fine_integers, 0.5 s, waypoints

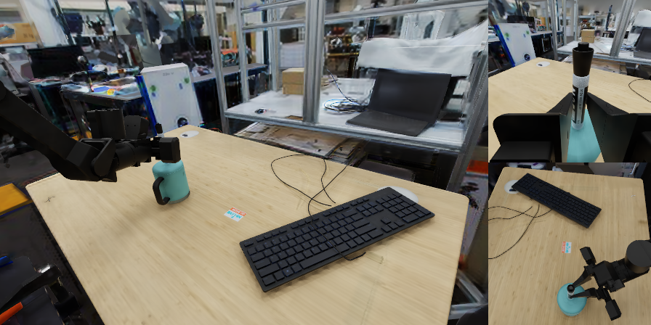R 536 240 176, 88 40 -26, 41 -91 0, 14. Camera 212 -351 430, 66 59 -47, 63 -77 -9
53569,24031,17611,-22538,-4908,-17310,1381

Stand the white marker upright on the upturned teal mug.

53580,24035,17413,-22430,-4885,-17427,634
